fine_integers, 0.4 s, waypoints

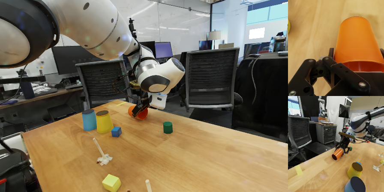R 697 107 33, -9 70 -71, 99 17 4, 75. Camera 289 -464 331, 60 75 -29, 76 -64 -10
69706,10673,3278,-15830,-18994,-6966,7483

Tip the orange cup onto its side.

69185,12417,3146,-15453,-18663,-6693,4014
